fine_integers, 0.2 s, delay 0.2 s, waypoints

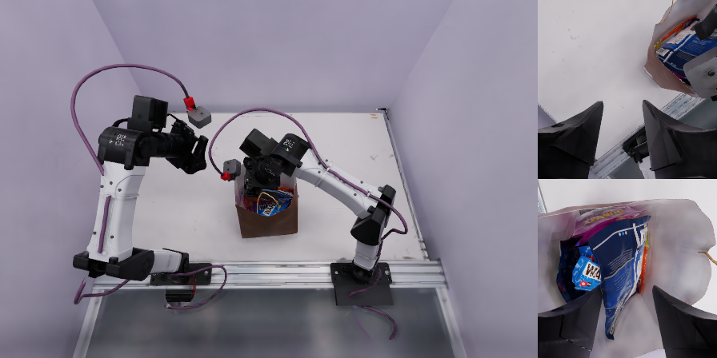R 218 20 244, 13 36 -92, 99 0 14, 65. L 246 209 357, 49 -43 -75, -65 -76 1, 53. Camera -163 14 969, 49 -1 -87, -1 -100 1
21794,2043,24368,-20480,-21029,-5329,6471,24632,20876,35725,25585,-9385,9509,5290

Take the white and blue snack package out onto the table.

21847,2122,24452,-20467,-20978,-5392,6402,24560,20893,35643,25523,-9447,9469,5334
